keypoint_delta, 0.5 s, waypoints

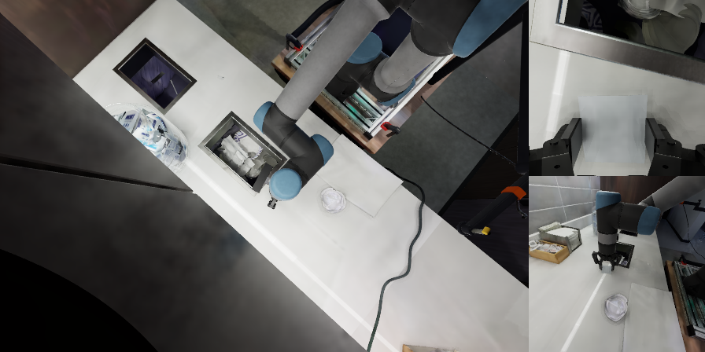R 49 840 49, 0 100 0, 47 0 88, 48. Camera 856, 0 99 12, 100 0 0

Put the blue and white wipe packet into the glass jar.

R494468496517500537479501467
